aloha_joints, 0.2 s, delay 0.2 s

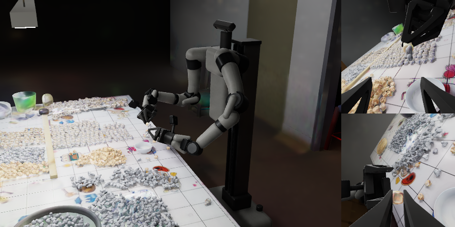R joints 8 12 -9 -121 47 62 -26, 445 57 154, 30 93 -19, 55 -34 -76, 13. L joints -21 53 -54 -78 15 -60 -10, 433 140 132, 51 -86 6, -74 -47 -47, 59. Camera 887 1715 825, -31 -89 -34, -95 33 0
[-0.368, 0.930, -0.941, -1.368, 0.260, -1.050, -0.168, 0.66, 0.145, 0.216, -0.159, -2.114, 0.822, 1.086, -0.450, 0.14]

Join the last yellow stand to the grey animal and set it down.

[-0.359, 0.942, -0.938, -1.349, 0.272, -1.080, -0.181, 0.66, 0.085, 0.300, -0.038, -2.099, 0.918, 1.280, -0.441, 0.00]
